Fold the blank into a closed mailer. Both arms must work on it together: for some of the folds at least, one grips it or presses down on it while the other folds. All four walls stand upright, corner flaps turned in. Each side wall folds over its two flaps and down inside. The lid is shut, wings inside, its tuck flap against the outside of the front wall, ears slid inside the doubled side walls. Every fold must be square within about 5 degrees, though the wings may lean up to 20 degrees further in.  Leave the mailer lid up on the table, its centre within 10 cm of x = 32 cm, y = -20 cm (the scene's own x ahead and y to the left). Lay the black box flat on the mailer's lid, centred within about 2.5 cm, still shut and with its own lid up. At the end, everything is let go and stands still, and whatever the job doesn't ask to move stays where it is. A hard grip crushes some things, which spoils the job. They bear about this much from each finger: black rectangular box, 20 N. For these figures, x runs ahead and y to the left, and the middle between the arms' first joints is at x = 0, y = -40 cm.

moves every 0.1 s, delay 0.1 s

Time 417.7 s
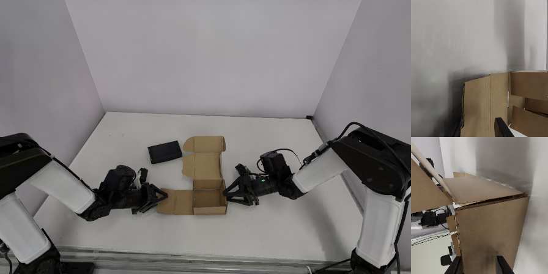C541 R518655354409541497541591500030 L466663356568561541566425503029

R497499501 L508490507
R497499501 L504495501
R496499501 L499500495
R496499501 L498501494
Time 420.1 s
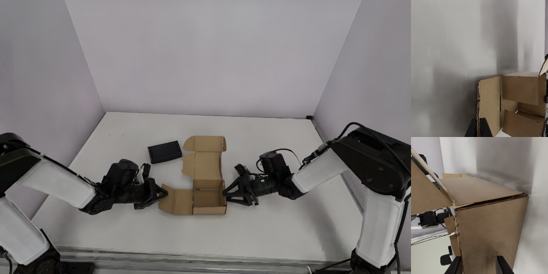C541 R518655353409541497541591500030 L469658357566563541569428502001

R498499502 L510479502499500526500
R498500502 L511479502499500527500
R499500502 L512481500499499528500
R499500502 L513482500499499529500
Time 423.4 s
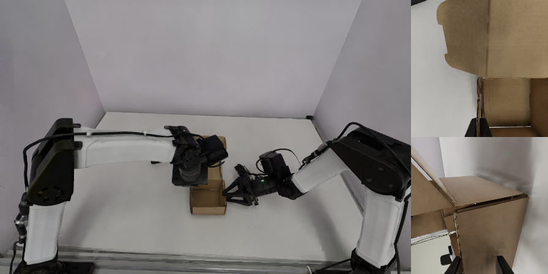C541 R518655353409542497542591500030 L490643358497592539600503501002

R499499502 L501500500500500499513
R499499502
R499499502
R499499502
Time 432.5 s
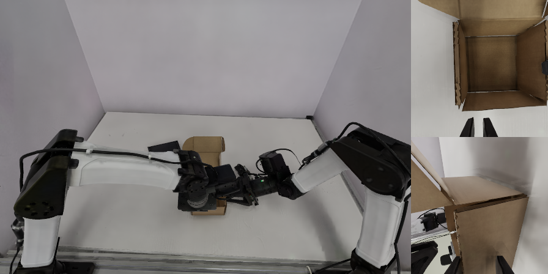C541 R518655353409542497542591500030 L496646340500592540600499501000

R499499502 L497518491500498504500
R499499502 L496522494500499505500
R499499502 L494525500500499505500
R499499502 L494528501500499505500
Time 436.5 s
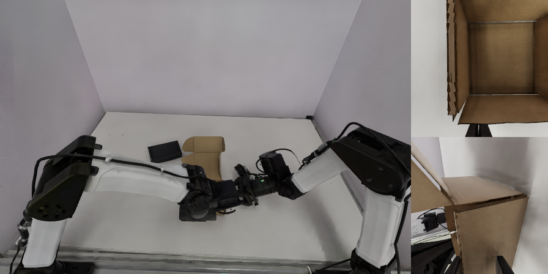C541 R518655353409542497542591500030 L495656338496592540600504501000

R499499502 L503498505
R499499502 L503498505
R499499502 L503498504
R499499502 L504499503
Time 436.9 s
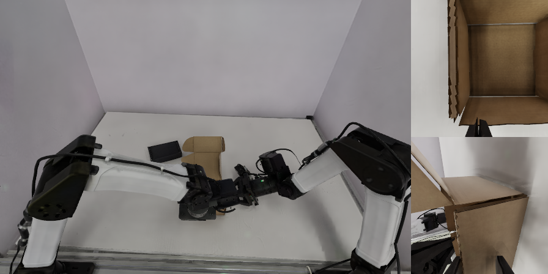C541 R518655353409542497542591500030 L495656339496592540600504501000

R499499502 L503500501
R499499502 L502500500
R499499502
R499499502
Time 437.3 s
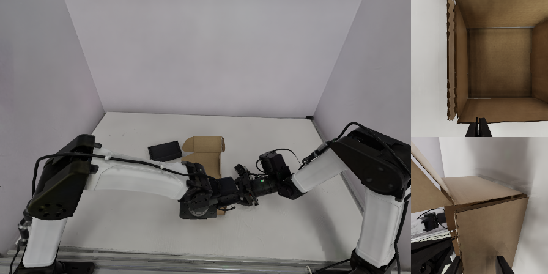C541 R518655353409542497542591500030 L496655340497591540600503502000

R499499502
R499499502
R499499502
R499499502
R499499502
R499499502
R499499502
R499499502
R499499502
R499499502
R499499502
R499499502
R499499502 L496494495
R499499502 L492487491
R499499502 L480483494500500493500
R499499502 L469478498500499486500
R499499502 L463474502501499479500
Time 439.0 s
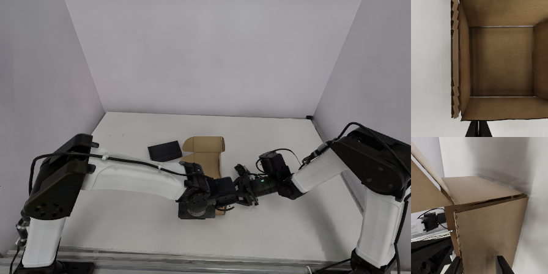C541 R518655353409542497542591500030 L490655338498592539600502502000

R499499502 L470471510502499473500
R499499502 L481478519500501472500
R499499502 L488487524498504473500
R499499502 L494492529497506474500
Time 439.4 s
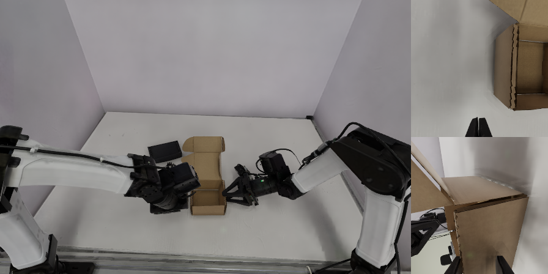C541 R518655353409542497542591500030 L478648343518590539597478507000

R499499502 L495493529496508474500
R499499502 L497491526496509473500
R499499502 L499487525497510472500
R499499502 L499486524497511471500
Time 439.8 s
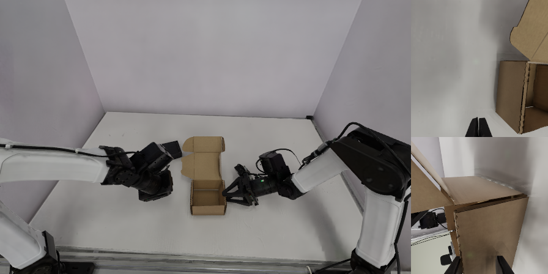C541 R518655353409542497542591500030 L471648353536587533590458510000

R499499502 L499486524498511471500
R499499502 L504490522504515474500
R499499502 L511494519510518477500
R499499502 L518498516516521479500
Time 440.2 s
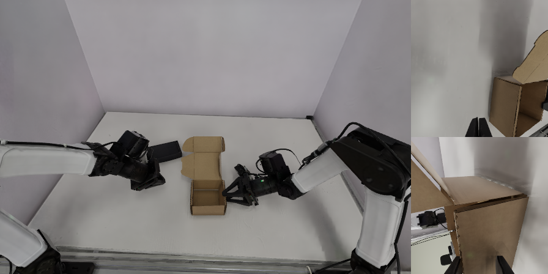C541 R518655353409542497542591500030 L467647363556577530580440507000

R499499502 L518502518518521481500
R499499502 L516504520519520481500
R499499502 L514501522520519481500
R499499502 L515497521521519481500
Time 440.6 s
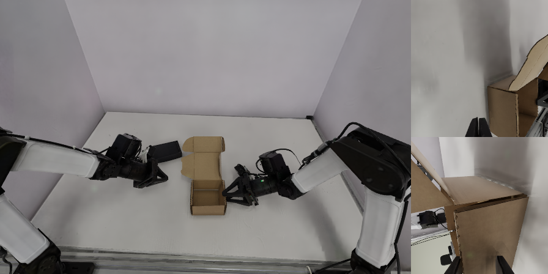C541 R518655353409542497542591500030 L468652369570565529570429490000

R499499502 L514494517520518483500
R499499502 L513492513518516485500
R499499502 L511490506515513488500
R499499502 L510491504513511489500
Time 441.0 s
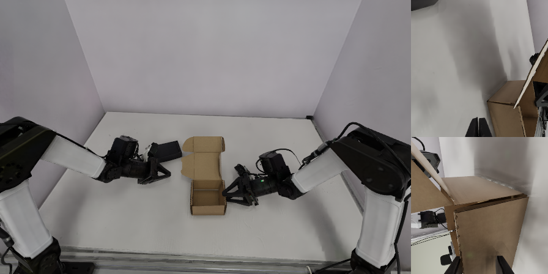C541 R518655353409542497542591500030 L470654375580553528560424474000

R499499502 L509492504511510490500
R499499502 L507496504510509491500
R499499502 L505498504510509492500
R499499502 L506496505511509491500
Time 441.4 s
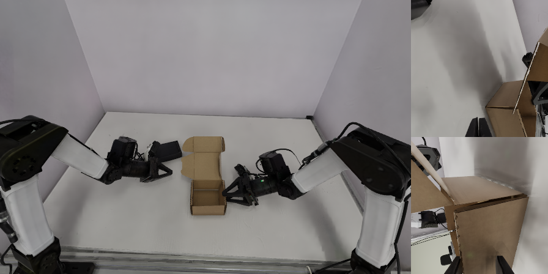C541 R518655353409542497542591500030 L470655376584546527554422466000

R499499502 L506493505510509492500
R499499502 L506491503508507493500
R499499502 L507488502507506495500
R499499502 L507487502507505495500
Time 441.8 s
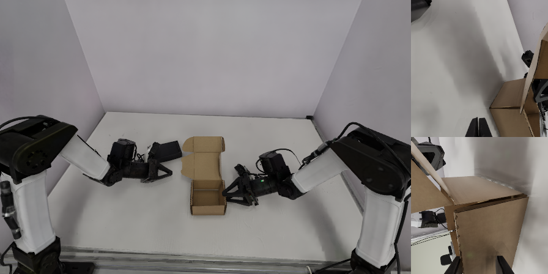C541 R518655353409542497542591500030 L470656377587543526550422462000

R499499502 L507489502506505496500
R499499502 L507489502506504496500
R499499502 L506490502505504497500
R499499502 L505492501505503497500
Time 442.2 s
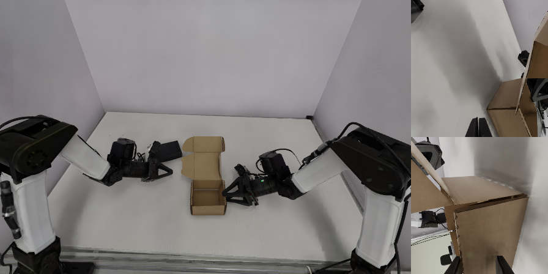C541 R518655353409542497542591500030 L471655378588540525547422459000

R499499502 L504495500503503498500
R499499502 L502498499
R499499502
R499499502
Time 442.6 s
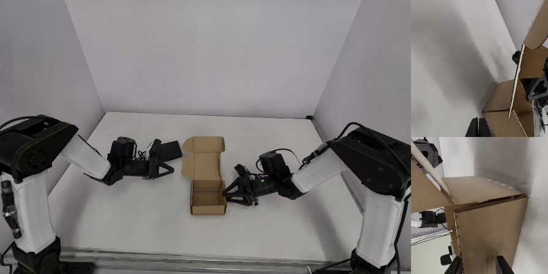C541 R518655353409542497542591500030 L472653378589538524545422456000

R499499502
R499499502
R499499502 L509501500
R499499502 L518500500499501500500
R499499502 L526500500
R499499502 L530500500498501501500
